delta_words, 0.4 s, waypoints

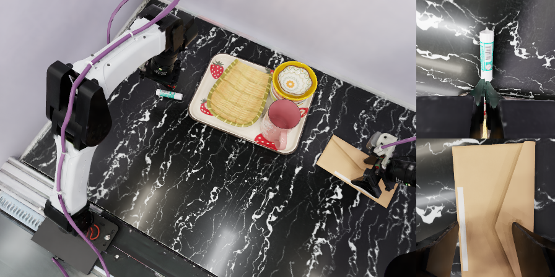R 426 733 148, -54 75 39, 61 2 80, 70. L -115 697 392, -29 96 6, 22 0 97, 0. Camera 766, 0 95 31, 100 0 0

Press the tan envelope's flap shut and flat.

R left 1 down 15 near 8 tipnear 3 cw 1 open 1 L right 0 tipaway 0
